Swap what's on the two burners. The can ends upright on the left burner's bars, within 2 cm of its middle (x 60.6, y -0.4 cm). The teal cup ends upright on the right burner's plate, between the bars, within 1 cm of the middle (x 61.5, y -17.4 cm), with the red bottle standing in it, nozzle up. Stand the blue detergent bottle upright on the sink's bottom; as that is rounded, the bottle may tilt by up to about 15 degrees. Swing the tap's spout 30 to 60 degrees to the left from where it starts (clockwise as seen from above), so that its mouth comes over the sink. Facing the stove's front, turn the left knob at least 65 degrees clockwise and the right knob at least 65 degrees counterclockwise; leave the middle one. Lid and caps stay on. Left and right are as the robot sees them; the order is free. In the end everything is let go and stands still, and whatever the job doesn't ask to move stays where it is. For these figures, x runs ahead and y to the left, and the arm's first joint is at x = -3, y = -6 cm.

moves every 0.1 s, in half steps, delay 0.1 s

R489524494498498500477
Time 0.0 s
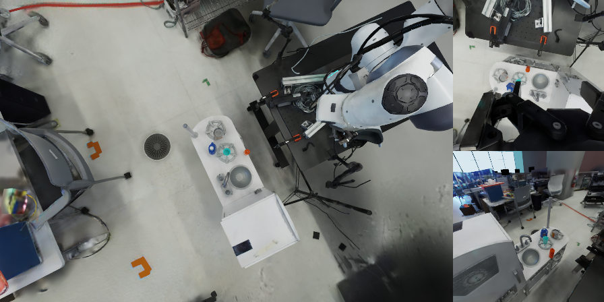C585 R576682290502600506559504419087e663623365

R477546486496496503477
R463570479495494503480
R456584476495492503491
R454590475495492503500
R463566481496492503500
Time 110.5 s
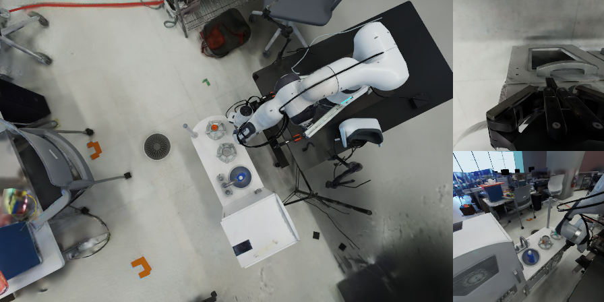C585 R518893322492599486543491410000e571731325

R493502507
R493502507
R491500508
R506500511503500495500
R521498514506500491500
R536496517509498484500
R551492522512498481500
R551474522511498482500
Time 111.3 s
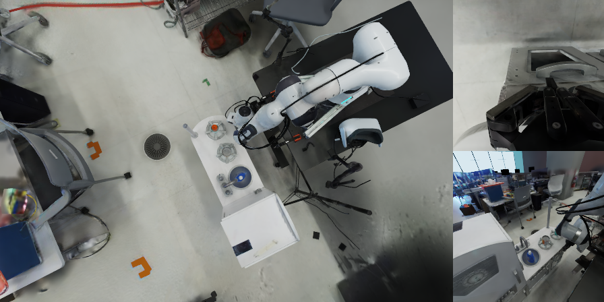C585 R519893322496599488543491410000e572731323

R549456519509498484500
R547434501503498483500
R545416483498498482500
R556416452492500481500
R565422428488500482500e478398484
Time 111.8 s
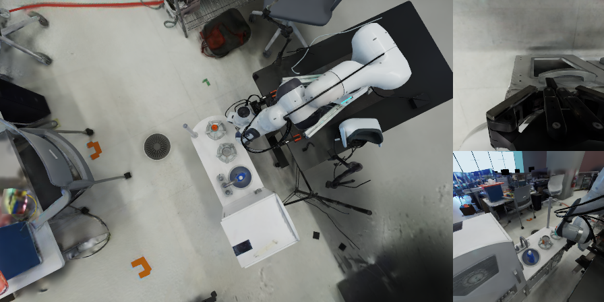C585 R521889324500600492543493410000e572727319

R569438429489500484500e482412489
R577446419487498484500
R577448415485498485500
R568452425485498487500
R561448426486500493500
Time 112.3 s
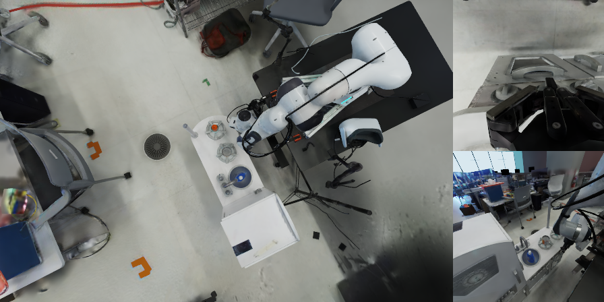C585 R527883311504599485542485411000e571718316

R553446432487500497500
R549444439489500498500
R544446446490498500500
R539450459492496500500
R538454466494496499500
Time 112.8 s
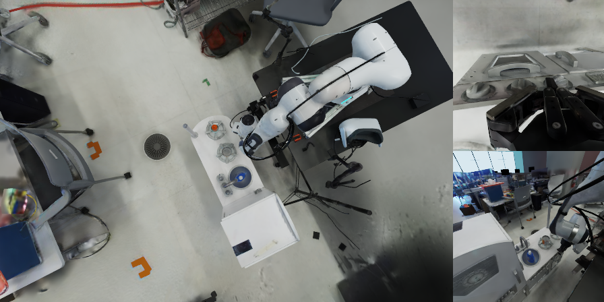C585 R530879300504598480540480411000e570714315

R535456472494496499500
R536456474496496499500
R536458474496496501500
R534458475496496501500
R535458472494496501500
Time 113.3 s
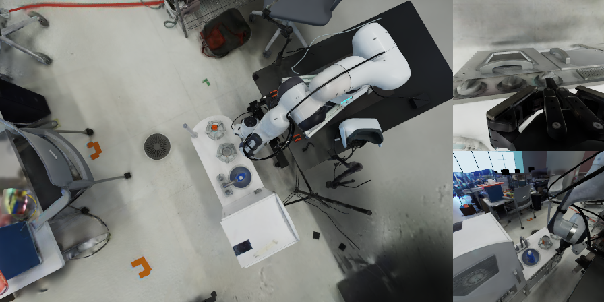C585 R531877296502598478540479411000e570713315

R534458477496496499500
R531460481496494499500
R530462486497494496500
R530464488497494496500
R531466490497494496500
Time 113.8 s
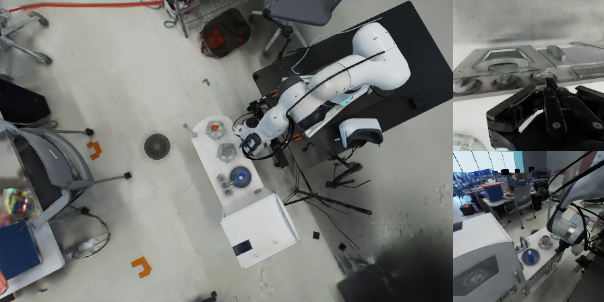C585 R532876294500597477540479411000e570712316

R533468489497494496500
R533468489497494496500
R529470494497496496500
R527478501
R524488507
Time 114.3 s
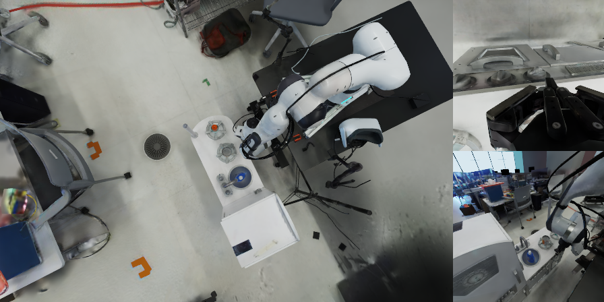C585 R533873291500597476541478412000e569709317

R520498510
R514506509
R507508505
R500508500
R495506497
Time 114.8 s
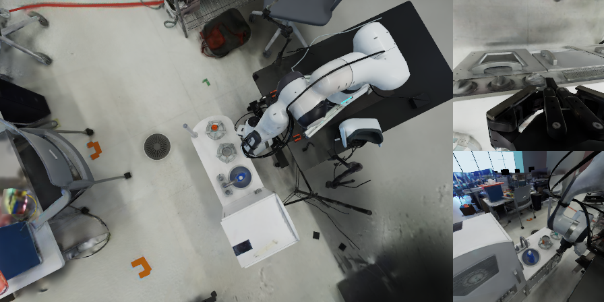C585 R536871293502597476542477412000e568706317

R495506497
R495506497
R495506497
R493506497
R493506497
R495506497
R496506499
R498506500
R500506500
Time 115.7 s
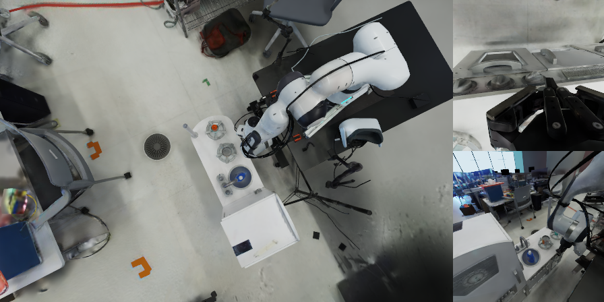C585 R535871293502597476541477412000e568706317

R500504500
hold
hold
hold
hold
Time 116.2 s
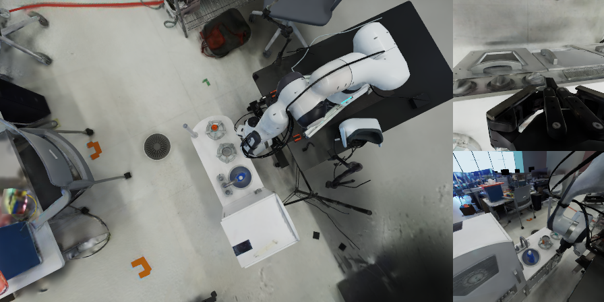C585 R535872293502597476541477412000e568708317

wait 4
R498522498502500498500
R495544495
R495544495
R498556492
R498556492
R494554493
R493550493
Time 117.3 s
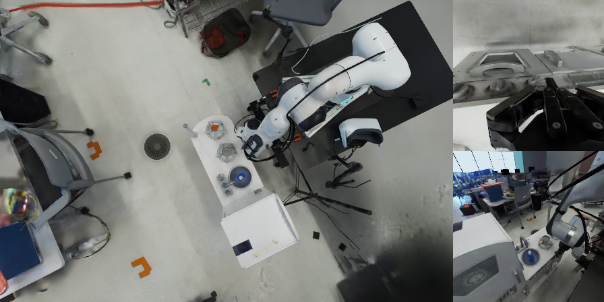C585 R535879292502597478542479412000e571714315

R493544493496500499500
R494536493
R496532493
R496528493496500501500
R492524491495500503500
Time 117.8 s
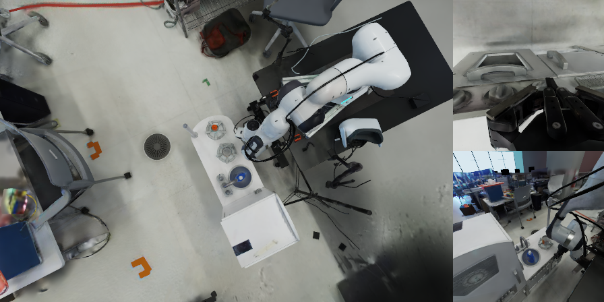C585 R534885292501597477541479411000e572721315

R487520488495500503500
R487516488495500505500
R488510492495500503500
R493506495
R495504497
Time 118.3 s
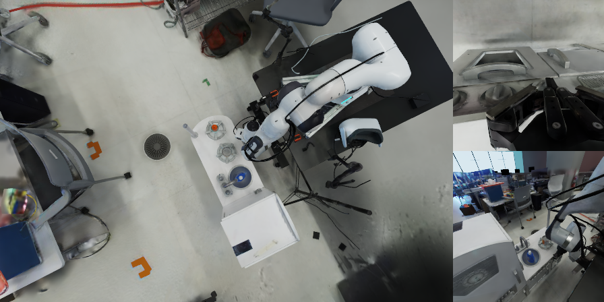C585 R533887291499597476542479412000e573724315

R496504499
R498502498
hold
hold
R495506505
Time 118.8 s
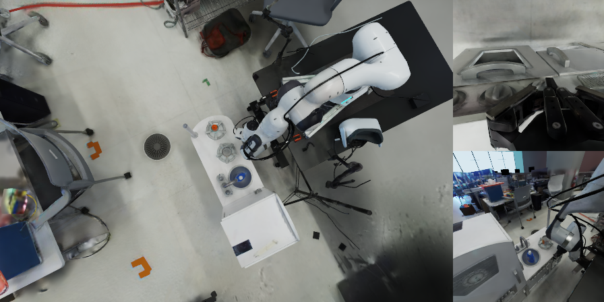C585 R533888291499597475542477412000e572725317

R490508510498502502500
R489512515
R487512517
R487512515
R490510510
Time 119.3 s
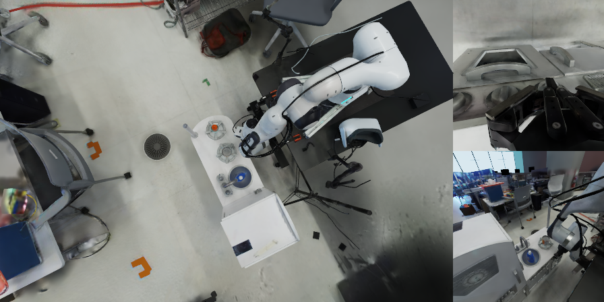C585 R531889293498597474541477412000e572726319

R493512506
R494516501
R494514499
R496516499
R495518497
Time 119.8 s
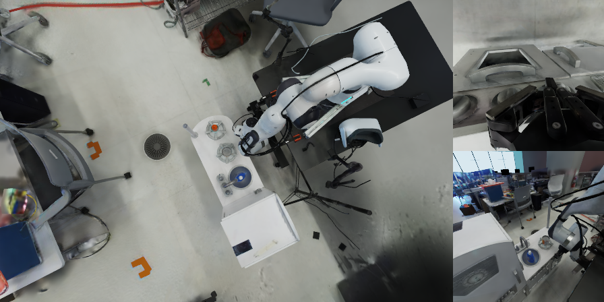C585 R531891295497597474540477411000e572728320

R497520495
R497516495
R497510495
R497506495
R497502495
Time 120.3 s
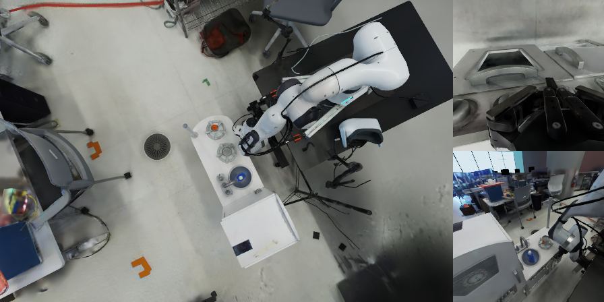C585 R531894295497596474540477411000e573731321

R498502492
R498502492e511500482
R498500492
R499500494
R497498495
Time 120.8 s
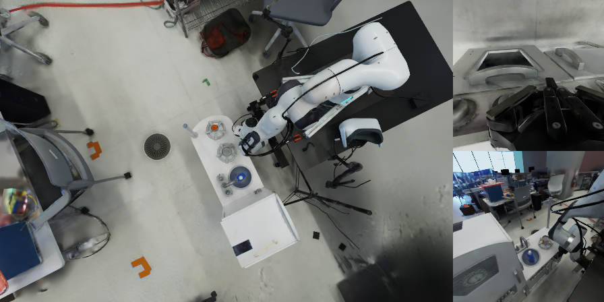C585 R531894295498597474542477412000e573731320

R497498495
R497498495
R497498495
R497498495
R497498495
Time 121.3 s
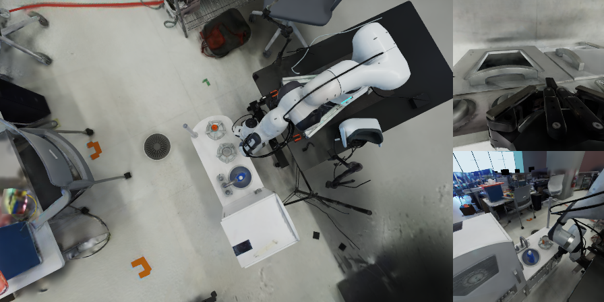C585 R531894295498597475542478412000e574731318

R511498504501498496500
R525498511504496489500
R537492519509496484500
R548486527512494479500
R549466529512494481500
R547446529511494483500
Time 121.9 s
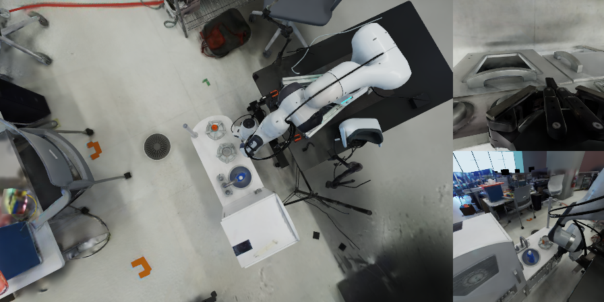C585 R532895295503597475541476412000e575730316

R540426525508496488500
R533412524506498491500
R531402510504500497500
R532398498502500502500
R535402491501502506500
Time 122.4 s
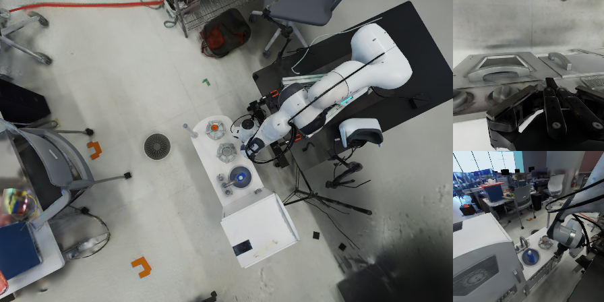C585 R532885293506597476541476412000e574721313

R536408488500500508500
R533430503
R528448517
R527466531
R530478537505496497500
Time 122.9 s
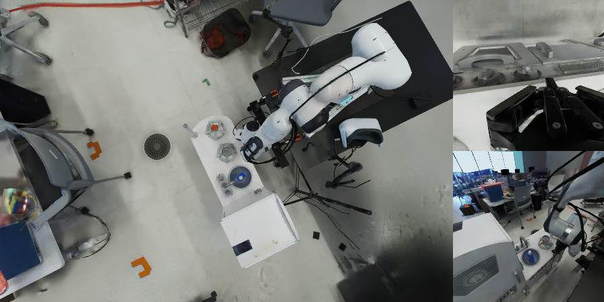C585 R533874286501596474541476412000e571711313

R532484534505496497500
R533486530505496497500
R530486527506496499500
R527490523
R522494516
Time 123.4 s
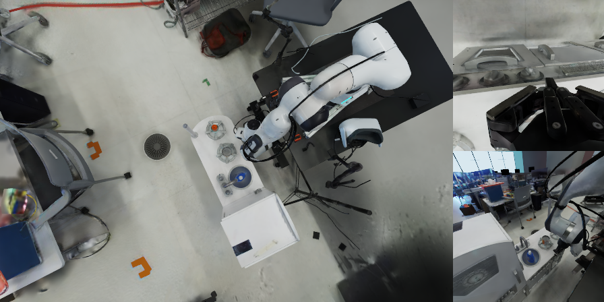C585 R534872289501597475542477412000e570708314

R515500511
R507502505
R502504500
R498504498
R496504499
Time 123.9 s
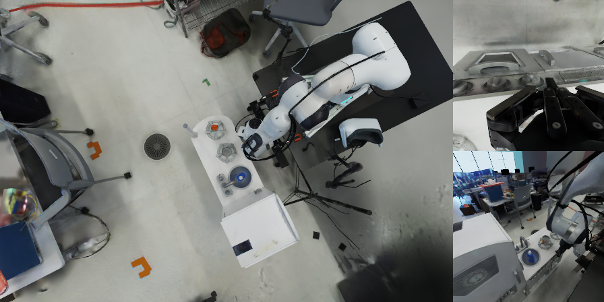C585 R537872291502597476542477412000e570706315

R496504499
R496504499
R496504499
R496504499
R496504499
R496504499
R496504499
R487482498502500500540
R482462500506500499540
R472426502510500498540
R467396501513500495540
R474372501513498493540
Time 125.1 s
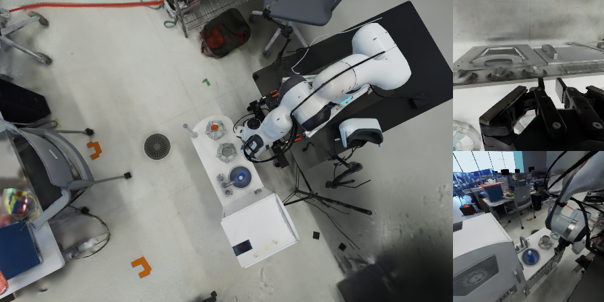C585 R532868291500598478542480412027e571703313

R480360502514498491540
R487358509516500489540
R493360516516502487535
R502380520516502487526
R510400520514502487516
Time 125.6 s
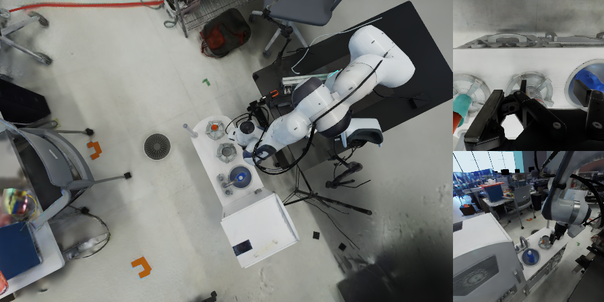C585 R521846289499599486544487411076e578686304

R521436522510504488506
R529464523508504488500
R531484522506504489500
R531492520504502489500
R528494517504502491500
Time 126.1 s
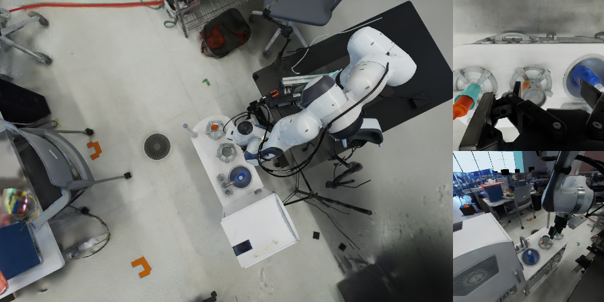C585 R520836290501599489544490411087e583678302

R525492513504502491500
R518490511503502493500
R513490505
R506492501
R504496499
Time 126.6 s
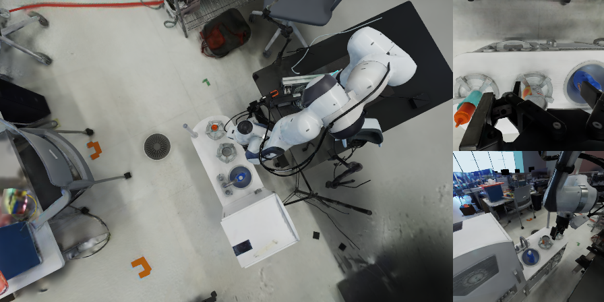C585 R523836292504599491543490410087e583677302

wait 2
R498504500
R496504501
R496504501
R496504499
R496504499
R496504499
R496504499
R496504499
R496504499
R496504499
R496504499
R496504499
R496504499
R496504501
R498504500
hold
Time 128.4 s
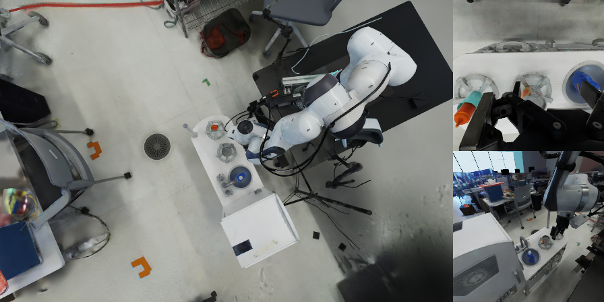C585 R523835291505599490543489410087e584676302

hold
hold
hold
hold
hold
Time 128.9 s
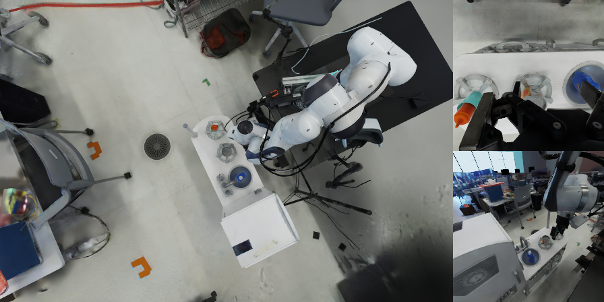C585 R523835291505599491543490410087e584676302

done
